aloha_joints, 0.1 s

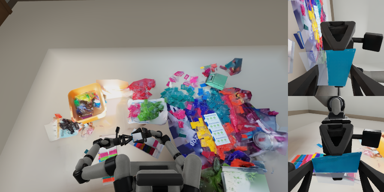R joints 1 12 -30 -85 7 -19 -75, 357 144 215, -24 97 0, 97 24 8, 66. L joints -6 66 -31 -94 91 42 -62, 354 163 209, 24 -97 -1, -11 -4 99, 46. Camera -89 49 1465, 55 1 -83, 0 -100 -2
[-0.102, 1.148, -0.544, -1.648, 1.584, 0.735, -1.074, 0.51, 0.017, 0.217, -0.531, -1.480, 0.119, -0.338, -1.303, 0.73]

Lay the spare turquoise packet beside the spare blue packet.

[-0.101, 1.152, -0.547, -1.668, 1.599, 0.725, -1.065, 0.42, 0.020, 0.218, -0.536, -1.486, 0.114, -0.330, -1.293, 0.67]
